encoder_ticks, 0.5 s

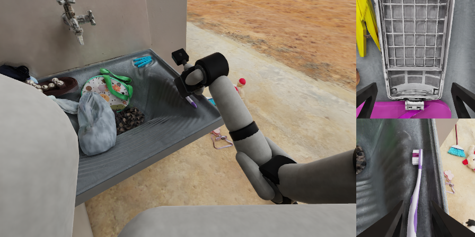R joints -14 -6 -28 -115 0 84 5, 595 34 34, 68 22 -70, 45 -88 16, 31. L joints -50 128 -75 -110 13 -17 -52, 191 510 43, 4 -11 -99, -94 -35 -1, 89. Torso joints 703. Base. Camera 65 59 420, 69 0 -72, -1 -100 -1
1893,1984,1727,744,2051,2999,2102,31,1476,3509,1200,797,2196,1852,1457,89,703,0,0,2048

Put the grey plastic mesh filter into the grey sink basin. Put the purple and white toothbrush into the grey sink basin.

1913,1974,1720,753,1980,2983,2060,30,1489,3492,1191,795,2183,1872,1486,89,703,0,0,2048
